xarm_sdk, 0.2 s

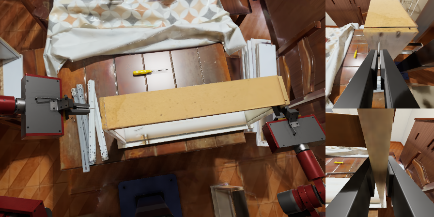R 395 -439 298, 95 -1 -32, 1 -100 7, 13. L 449 153 348, 0 -79 -61, -100 1 -1, 4. Camera 260 8 984, 24 -11 -96, -16 -98 7
right.set_servo_cartesian([394.7, -438.6, 298.1, 167.4, -71.2, 12.5])
right.set_gripper_position(136)
left.set_servo_cartesian([449.1, 152.9, 347.9, -179.4, -52.1, -90.9])
left.set_gripper_position(39)

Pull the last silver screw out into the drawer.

right.set_servo_cartesian([394.8, -438.8, 298.1, 167.4, -71.2, 12.4])
right.set_gripper_position(0)
left.set_servo_cartesian([436.3, 159.4, 331.3, -178.6, -46.0, -89.0])
left.set_gripper_position(0)
